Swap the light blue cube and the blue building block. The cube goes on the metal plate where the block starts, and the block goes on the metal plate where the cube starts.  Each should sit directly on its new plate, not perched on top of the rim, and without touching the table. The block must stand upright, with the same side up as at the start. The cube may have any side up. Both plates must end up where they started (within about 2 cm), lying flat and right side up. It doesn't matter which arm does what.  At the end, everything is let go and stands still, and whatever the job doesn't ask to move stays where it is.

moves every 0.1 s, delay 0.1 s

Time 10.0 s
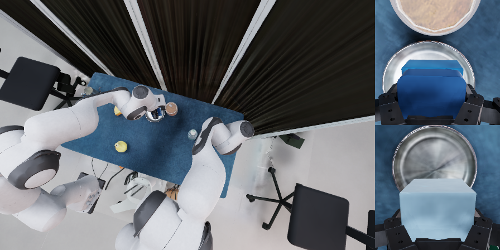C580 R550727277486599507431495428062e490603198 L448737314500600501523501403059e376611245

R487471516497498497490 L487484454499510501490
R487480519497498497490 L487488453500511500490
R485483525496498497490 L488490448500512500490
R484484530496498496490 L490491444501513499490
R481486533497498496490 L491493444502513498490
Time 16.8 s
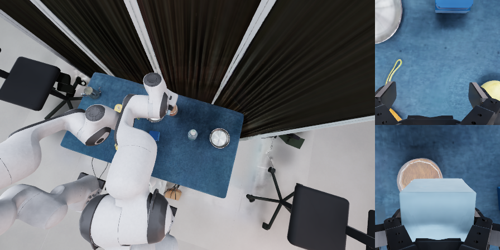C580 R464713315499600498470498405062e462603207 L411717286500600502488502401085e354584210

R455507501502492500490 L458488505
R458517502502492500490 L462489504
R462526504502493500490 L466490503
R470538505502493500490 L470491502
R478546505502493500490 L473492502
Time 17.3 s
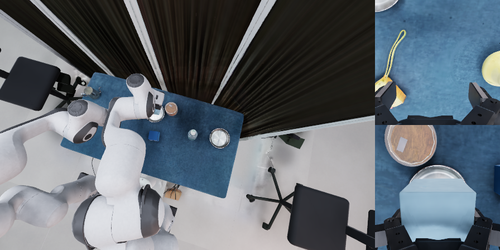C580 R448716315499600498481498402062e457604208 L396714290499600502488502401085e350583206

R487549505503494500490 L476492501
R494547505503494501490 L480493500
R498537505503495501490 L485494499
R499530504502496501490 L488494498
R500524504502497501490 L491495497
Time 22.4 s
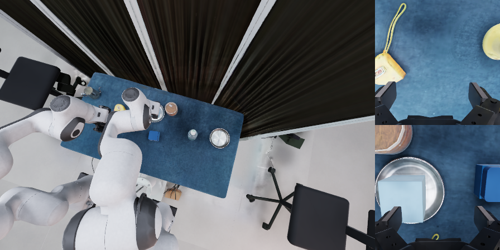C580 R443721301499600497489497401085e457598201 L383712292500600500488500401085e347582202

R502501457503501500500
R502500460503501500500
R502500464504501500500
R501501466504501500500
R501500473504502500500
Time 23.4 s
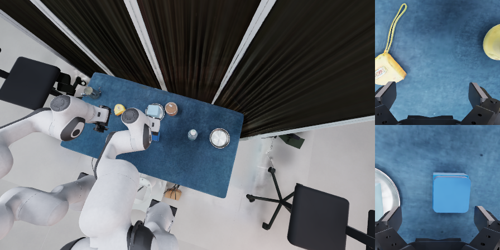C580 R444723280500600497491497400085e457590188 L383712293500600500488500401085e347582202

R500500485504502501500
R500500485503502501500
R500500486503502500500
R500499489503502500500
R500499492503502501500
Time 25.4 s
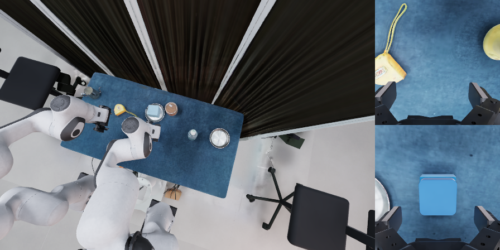C580 R444725274499600500488500401085e457588185 L383712293500600500488500401085e347582202

R500545503
R501540504
R502534505
R502524506
R503520507
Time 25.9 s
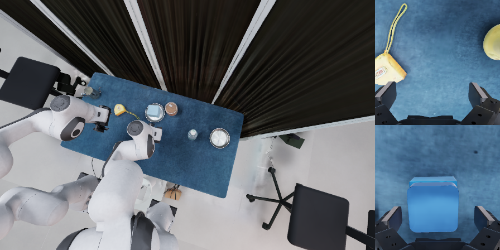C580 R444738273498600500487500401085e457593193 L383712293500600500488500401085e347582202

R503517507
R503516507
R503517507
R503518507
R503518507
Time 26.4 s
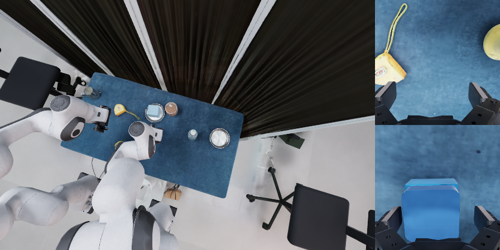C580 R444741273498600500487500401085e457594196 L383712293500600500488500401085e347582202

R503517507
R503514507
R503511508
R502509508
R502508508
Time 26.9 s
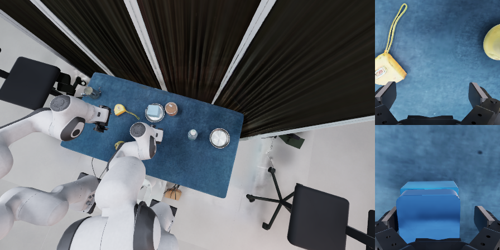C580 R444744272498600500487500401085e457596198 L383712293500600500488500401085e347582202

R502508508
R502508508
R502507507
R501506506
R501504504
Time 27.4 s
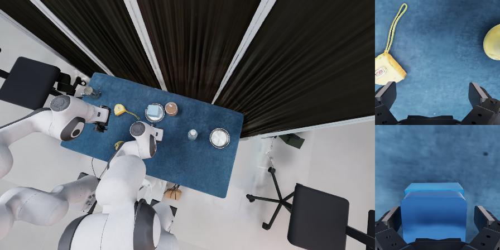C580 R444746274499600500488500401085e456597199 L383712293500600500488500401085e347582202

R500501502
hold
R500498499
R500497498
R500498498
R500498498
R500498498
R500498498
R500498498
R500498498
R500498498
R500498498
R500498498
R500498498
R500498497
R500499497
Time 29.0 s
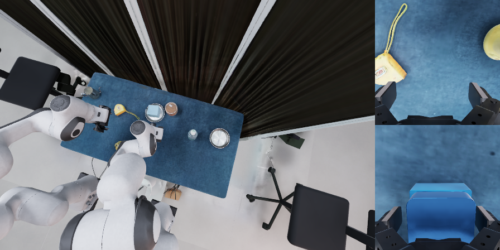C580 R444746275500600500488500401085e456598201 L383712293500600500489500401085e347582202

R500499497
R500500498
R500500499500500500460
R500500499500500500460
R500500500500500500460
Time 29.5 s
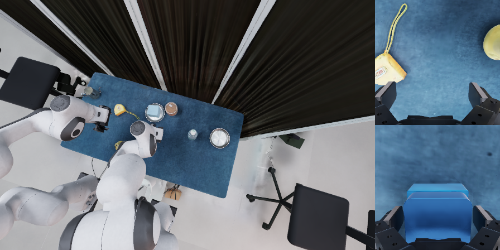C580 R444746274500600500488500401078e456597200 L383712293500600500488500401085e347582202

R500500500500500500460
R500500501500500500460
R500500500500500500460
R500501500500500500460
R500501500500500500460
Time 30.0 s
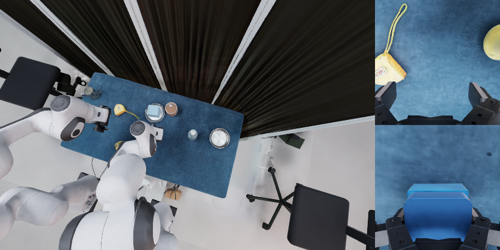C580 R444746274500600500488500401059e456597200 L383712293500600500488500401085e347582202

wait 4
R500492501
R500483501
R500468501
R500454500
R499448499
R499446497
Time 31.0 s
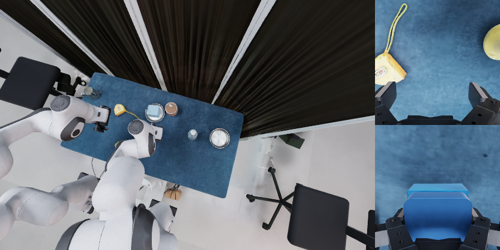C580 R445739275501600500488500401059e456594195 L383712293500600500488500401085e347582202

R498462496
R498478494
R498492494
R498500494498500502490
R498502496498500503490
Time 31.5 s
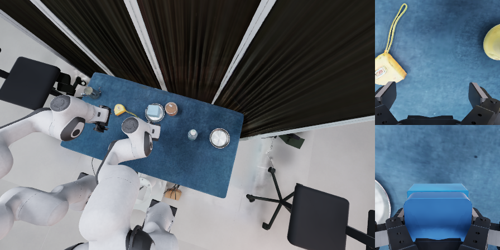C580 R445727275502600501488501401059e457589186 L383712293500600500488500401085e347582202

R498501497
hold
hold
hold
hold
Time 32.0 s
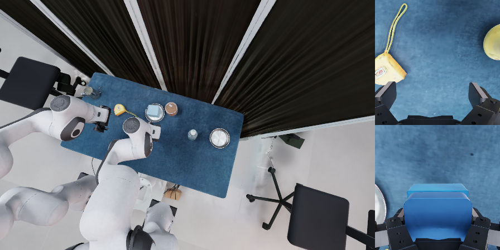C580 R444728274499600500487499401059e457589186 L383712293500600500488500401085e347582202

hold
hold
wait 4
R510499494
R520498487
R531497479
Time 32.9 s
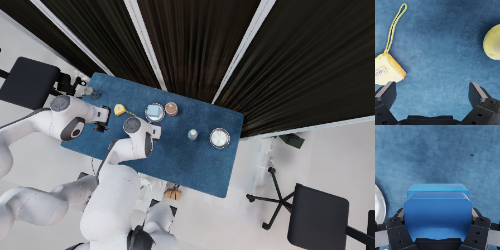C580 R445728274499600499488499401059e457589186 L383712293500600500488500401085e347582202

R539496472
R543495469
R543494468
R542494468
R541494468503501499490
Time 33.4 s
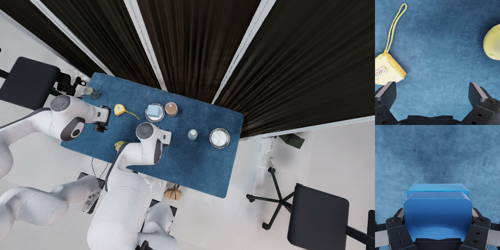C580 R459727265499600497488497401059e460587180 L383712293500600500488500401085e347582202

R541494469503501499490
R540494470504500499490
R541495470504500499490
R541495470504500499490
R541495471504500499490
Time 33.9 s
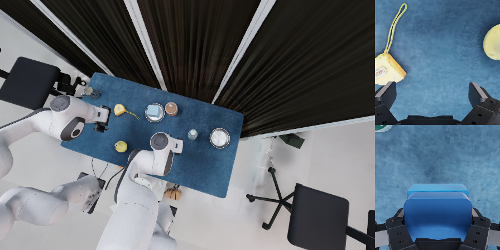C580 R474726254499600497487497401059e463584172 L383712293500600500488500401085e347582202

R541495471503500499490
R542495473503499499490
R543495474503499498490
R545496477503499498490
R546496479503499498490
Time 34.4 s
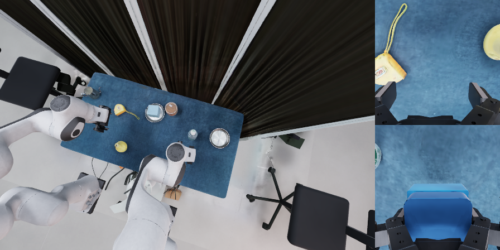C580 R490724244498600497486497401059e465583165 L383712293500600500488500401085e347582202

R548497484503499498490
R549498488502499498490
R550499494502499497490
R552499501501499497490
R553500510501499497490
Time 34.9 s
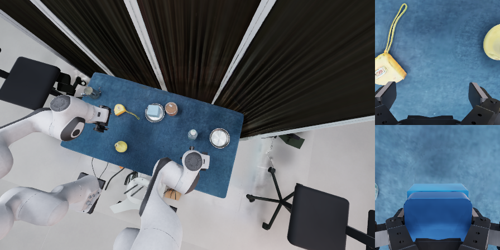C580 R506723238497600499486499401059e467583163 L383712293500600500488500401085e347582202

R554503515500499497490
R554507521
R552509525
R550510530
R548511533
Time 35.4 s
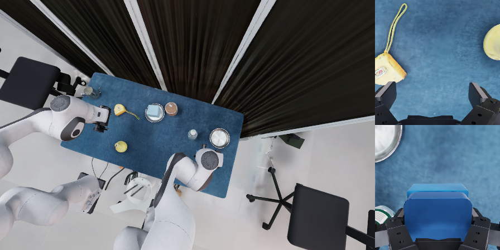C580 R523721243500600502487502401059e472584169 L383712293500600500488500401085e347582202

R547511536
R546512537
R546513538
R546514538
R545517538
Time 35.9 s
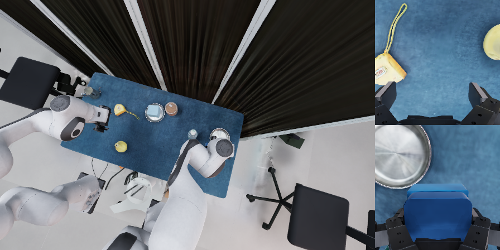C580 R537722254500600501487501401059e478589181 L383712293500600500488500401085e347582202

R545519539
R543524538
R542527538
R531524529
R524530522
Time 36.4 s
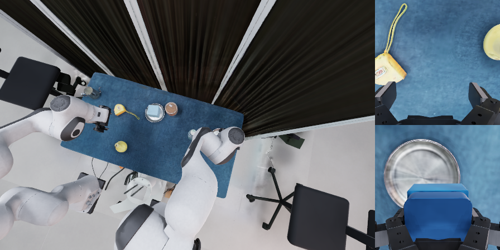C580 R550727265500600501487501401059e484597193 L383712293500600500488500401085e347582202

R518532517
R514533514
R512526511
R511524509
R510521508
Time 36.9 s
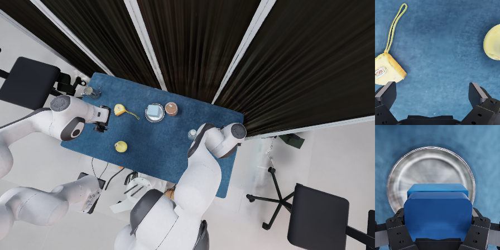C580 R554735269498600499487499401059e489604200 L383712293500600500488500401085e347582202

R510520508
R509519508
R509518508
R509518507
R509517507
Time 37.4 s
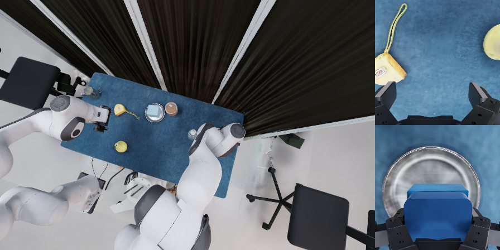C580 R554740269498600499487498401059e490606202 L383712293500600500488500401085e347582202

R509517507
R509514507
R508512507
R508509507
R508508507502500497490
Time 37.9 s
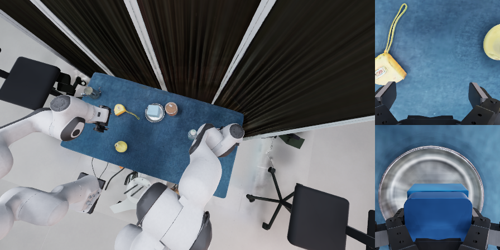C580 R554743269498600498487498401059e491608203 L383712293500600500488500401085e347582202

R508507507502500497490
R508507506
R507507505
R505505503
R503503502
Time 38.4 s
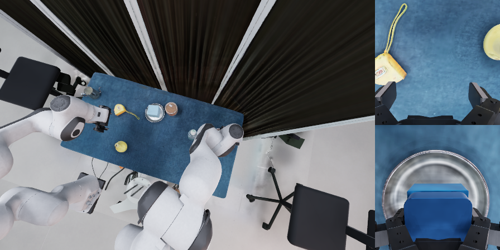C580 R556744271500600500487500401059e492609204 L383712293500600500488500401085e347582202

hold
hold
R499498500
hold
hold
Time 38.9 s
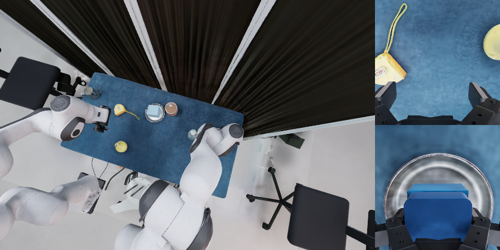C580 R556745271501600500487500401059e492610205 L383712293500600500488500401085e347582202

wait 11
R499499499499500501526
R499499499499500501526
R499499499499500501526
R499499499499500501520
R499499499499500501512
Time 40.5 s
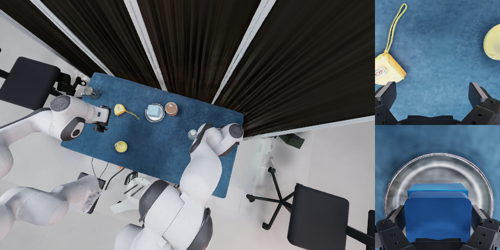C580 R556745271500600500487500401077e492610205 L383712293500600500488500401085e347582202

hold
hold
hold
hold
hold
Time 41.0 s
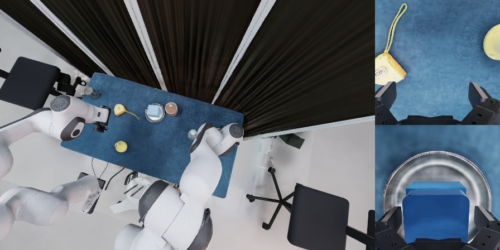C580 R556744271500600500487499401085e492609204 L383712293500600500488500401085e347582202

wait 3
R501488501
R501476500
R501455500
R501438498
R501430496
R500430495
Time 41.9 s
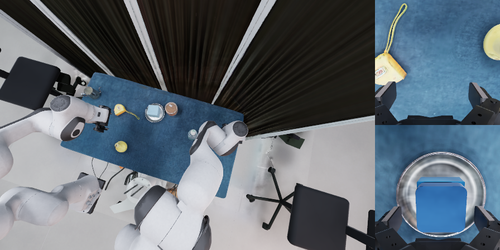C580 R556733272498600500487500401085e490605201 L383712293500600500488500401085e347582202

R499452494
R498475495
R498495495498501498500
R498506495498501498500
R498508495498501498500
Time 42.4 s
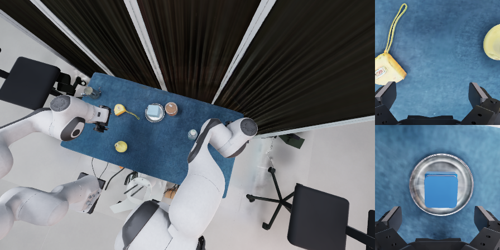C580 R556716272498600502488502401085e487598193 L383712293500600500488500401085e347582202

R499507495498501498500
R500506497498501497500
R501504499
R502502501
R502501502
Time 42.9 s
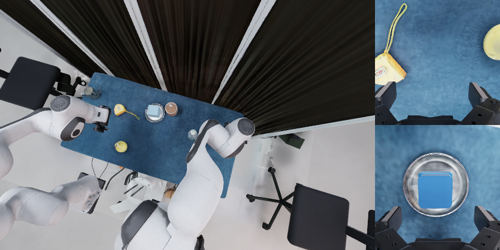C580 R555718271499600499487499401085e486598194 L383712293500600500488500401085e347582202

R503501502
R502501501
hold
hold
hold
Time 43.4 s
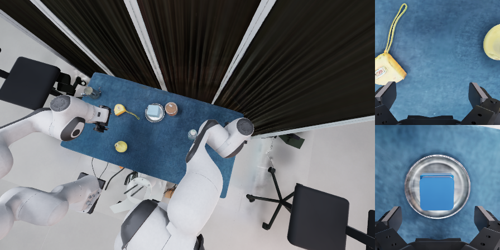C580 R556718271501600499487499401085e486598194 L383712293500600500488500401085e347582202

hold
hold
hold
hold
hold
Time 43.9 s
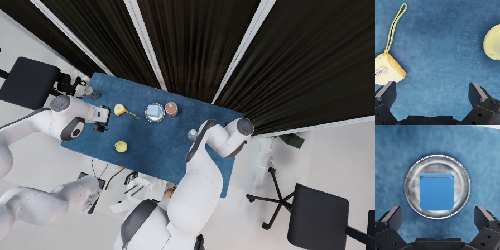C580 R556718271501600499487499401085e486598194 L383712293500600500488500401085e347582202

hold
hold
hold
hold
hold
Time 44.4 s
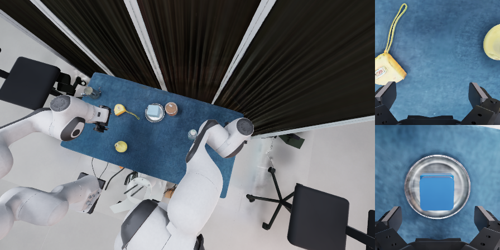C580 R556718271501600499487499401085e486598194 L383712293500600500488500401085e347582202

done
